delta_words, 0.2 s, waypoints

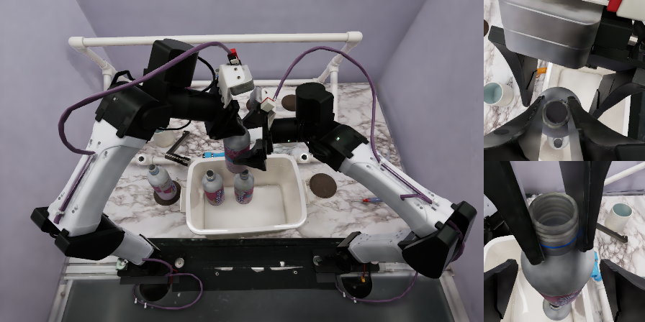R -8 516 344, -98 18 4, 4 -2 100, 91. L -2 449 347, 85 47 23, 25 0 -97, 26. Camera 855, 0 87 49, 100 0 0

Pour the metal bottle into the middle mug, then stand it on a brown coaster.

R left 11 down 7 away 2 tipnear 2 cw 1 tipright 1 close 7 L right 0 close 7
